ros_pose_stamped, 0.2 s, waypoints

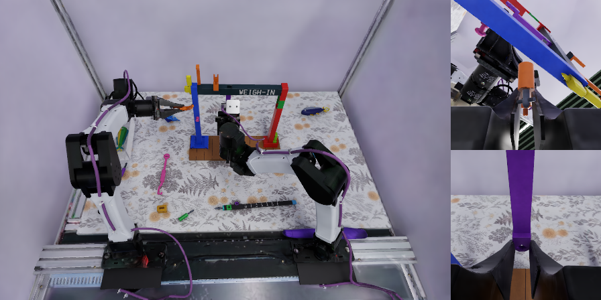R 431 -3 204, 100 -2 0, -2 -100 0, 18. L 417 161 262, 25 -95 -21, 63 0 77, 12. Camera -199 42 899, 57 -4 -82, -3 -100 2
right_pose: {position: {x: 0.4314, y: -0.0029, z: 0.2038}, orientation: {x: 0.708, y: -0.008, z: 0.706, w: 0.008}}
right_gripper: {position: 0.0177}
left_pose: {position: {x: 0.4170, y: 0.1605, z: 0.2622}, orientation: {x: 0.696, y: 0.345, z: -0.125, w: 0.618}}
left_gripper: {position: 0.0122}

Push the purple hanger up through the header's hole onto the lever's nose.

right_pose: {position: {x: 0.4314, y: -0.0037, z: 0.2102}, orientation: {x: 0.705, y: -0.011, z: 0.710, w: 0.005}}
right_gripper: {position: 0.0000}
left_pose: {position: {x: 0.4171, y: 0.1606, z: 0.2622}, orientation: {x: 0.696, y: 0.345, z: -0.124, w: 0.617}}
left_gripper: {position: 0.0000}
